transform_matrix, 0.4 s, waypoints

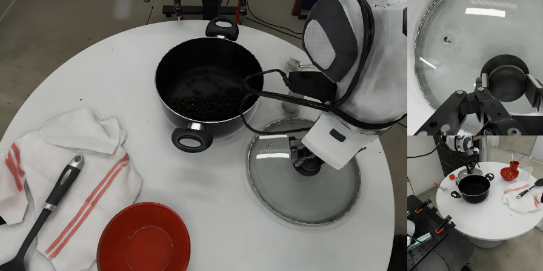R 712 179 52, -2 0 -100, 1 100 0, 46. Camera 912 -44 560, -46 1 -89, 2 100 0
matrix: -1.000 0.009 -0.017 0.712 0.009 1.000 -0.002 0.179 0.017 -0.002 -1.000 0.052; gripper: 0.046

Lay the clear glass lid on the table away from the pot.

matrix: -1.000 0.019 -0.003 0.720 0.019 1.000 0.000 0.180 0.003 -0.001 -1.000 0.047; gripper: 0.006
